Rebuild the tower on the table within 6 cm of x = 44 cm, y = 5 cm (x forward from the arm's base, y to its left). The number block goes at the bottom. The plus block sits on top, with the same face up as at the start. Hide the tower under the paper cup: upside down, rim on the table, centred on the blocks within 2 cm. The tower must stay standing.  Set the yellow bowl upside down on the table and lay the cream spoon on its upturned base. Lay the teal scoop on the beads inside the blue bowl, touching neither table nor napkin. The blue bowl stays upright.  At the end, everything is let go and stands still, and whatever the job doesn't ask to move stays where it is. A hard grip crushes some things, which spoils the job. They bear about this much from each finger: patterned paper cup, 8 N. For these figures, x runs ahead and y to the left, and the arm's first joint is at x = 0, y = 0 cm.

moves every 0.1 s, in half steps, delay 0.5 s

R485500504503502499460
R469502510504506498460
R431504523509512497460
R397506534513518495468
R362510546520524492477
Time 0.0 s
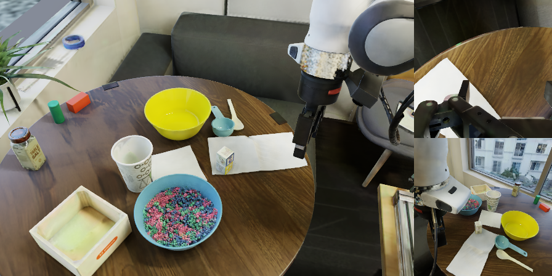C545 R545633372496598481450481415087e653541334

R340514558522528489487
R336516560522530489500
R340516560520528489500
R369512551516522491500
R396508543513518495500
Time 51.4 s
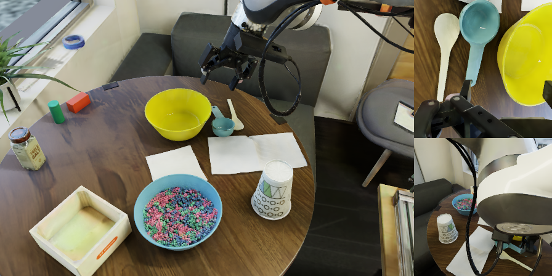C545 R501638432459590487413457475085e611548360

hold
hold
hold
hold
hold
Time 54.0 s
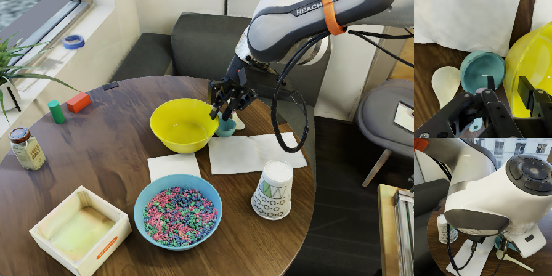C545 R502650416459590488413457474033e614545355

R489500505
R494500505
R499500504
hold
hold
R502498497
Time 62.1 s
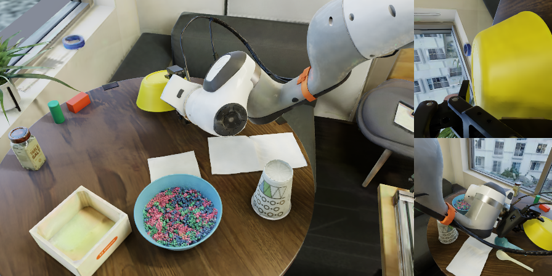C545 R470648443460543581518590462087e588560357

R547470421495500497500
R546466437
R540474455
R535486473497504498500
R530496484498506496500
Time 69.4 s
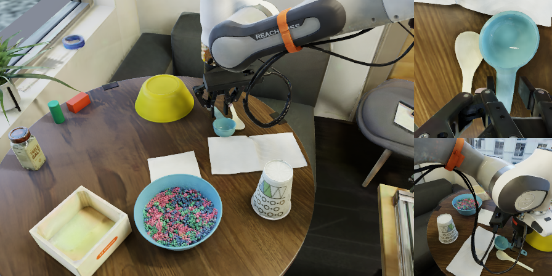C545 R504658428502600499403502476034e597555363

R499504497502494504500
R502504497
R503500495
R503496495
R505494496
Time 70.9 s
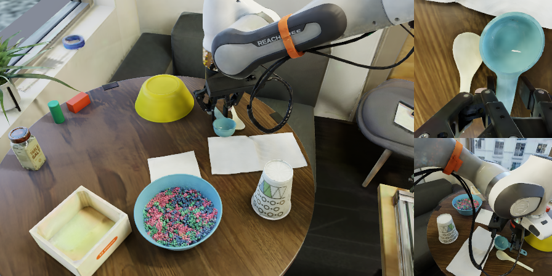C545 R503659428500600500404500473034e598555363

R499502502500500500467
R499502502500500500476
R499490502500500500476
R499480502500500500476
R498448496
R497416491
R493384468
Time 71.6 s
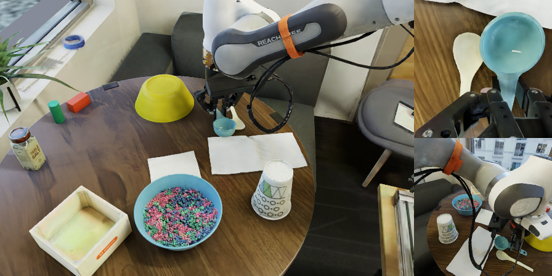C545 R503659428500600500404500473024e598554362

R489366449
R481376414
R473394387
R467428361499504494490
R462456346501504496490
R461478340502506494490
R465492338502506494490
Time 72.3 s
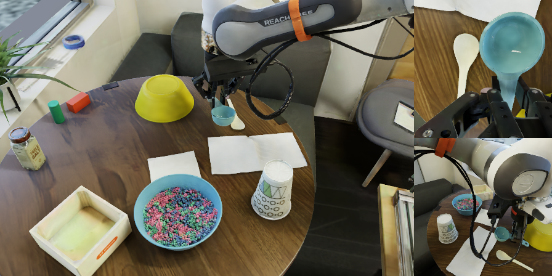C545 R501642423498600500404498471024e602551359

R470500339503506492490
R473500341503506495490
R474504347503506495490
R473508351505506496490
R474524368505506496490
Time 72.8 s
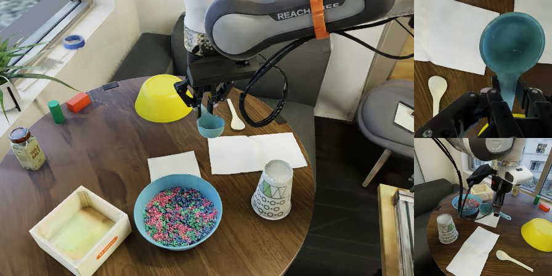C545 R491633393497600498404497471024e604548351

R474540383505506496490
R474560414504506498490
R474576439504506501490
R480574469504506501490
R485568487504506501490
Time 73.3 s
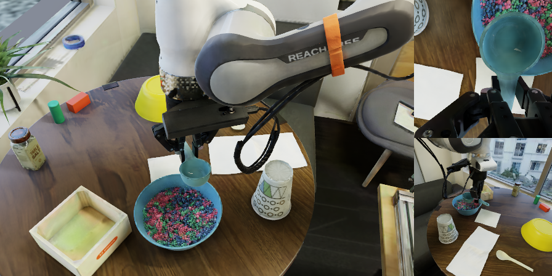C545 R484634362499600498404499471024e602548345

R489546498504506501490
R492528502504506501490
R493514503504504501490
R495508504504504501490
R495508504504504501490
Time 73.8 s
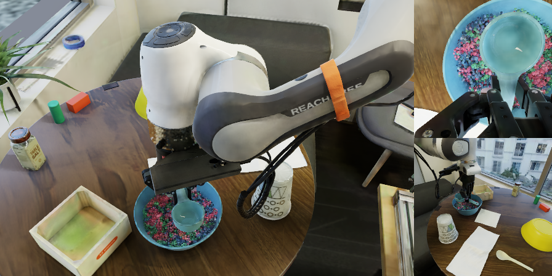C545 R481646348500600498404500471024e599550343

R495508504504504501490
R495508504504504501490
R495508504504504501490
R496508502
R497508501
R497504501
R499504502
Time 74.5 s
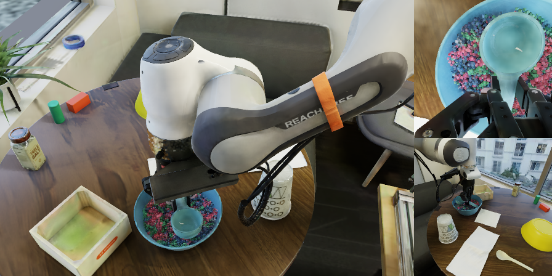C545 R481648348500600498404499471024e597550343

hold
hold
hold
hold
hold
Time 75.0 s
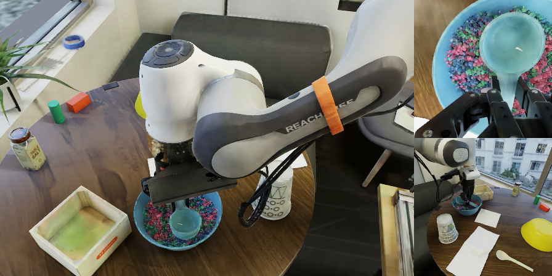C545 R480649348499600500404499473024e597551343

R499502502498500499514
R499502502498500499511
R499492502498500499511
R499478502500500500505
R503442509
R508414520503500502500
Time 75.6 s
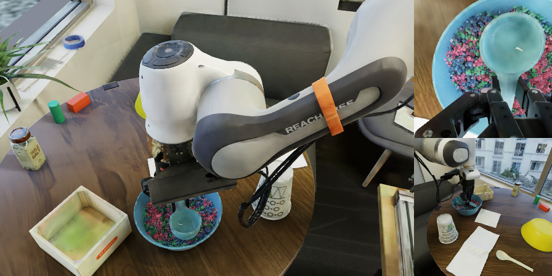C545 R480649348499600500404499473024e597551342

R527402552506500502500
R544398581511500502500
R562420615513502502500
R574444636516502501500
R587474649518500502500
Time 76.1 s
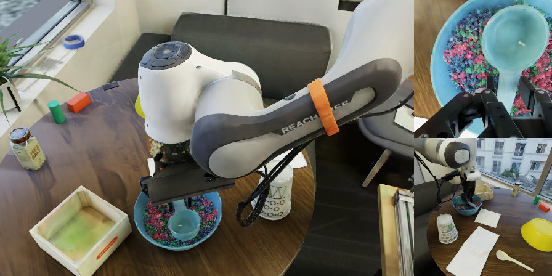C545 R480648350500600500403500474035e597551343

R590492651518500502500
R589502650518500505500
R587504649520498506500
R585504645520498506500
R583504644519498508500
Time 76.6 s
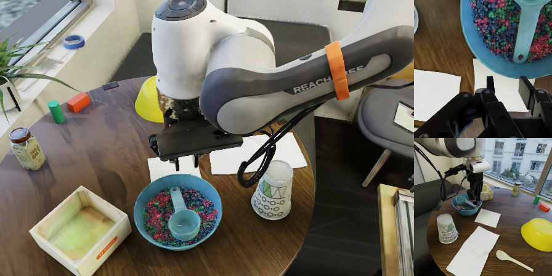C545 R486638372499599510402501478035e603548345

R583502644519498508500
R582502646519498508500
R576500634519498508500
R569498622517498507500
R553494589513498506500
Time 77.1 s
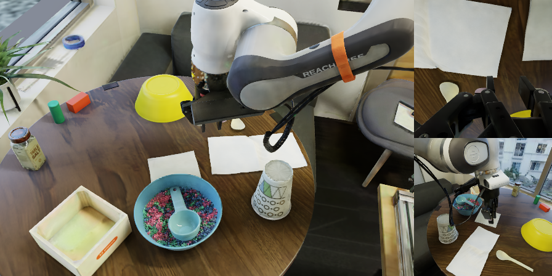C545 R500642404498597523402502482035e609545348

R539490563509496504500
R520486531507494505500
R510484510503494502500
R504484498503494502500
R503484495502494501500
